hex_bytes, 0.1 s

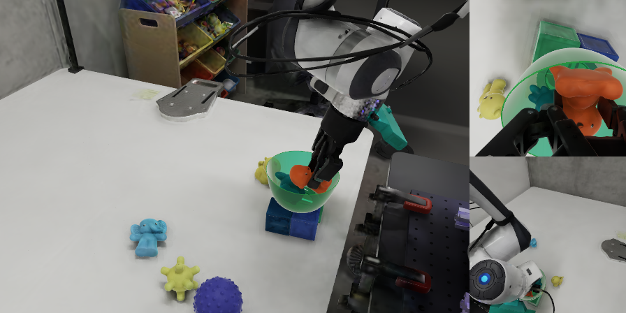R 162 513 630, -31 95 0, -7 -2 -100, 43. Camera 640, 0 59 81, 100 0 0

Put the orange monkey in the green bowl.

8008008008008008009EB
